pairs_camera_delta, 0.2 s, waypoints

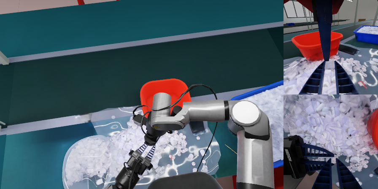R 52 213 971, -8 52 85, 57 -68 46, 11. L 46 237 990, 59 -71 39, 81 53 -25, 21. Camera 1102, 0 -42 -91

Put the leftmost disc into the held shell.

R: position x=+2 y=+0 z=-1 rotation rx=+0.1 ry=+0.0 rz=+0.0 grip=-11 | L: position x=+0 y=+0 z=+0 rotation rx=+0.1 ry=+0.1 rz=+0.0 grip=-9
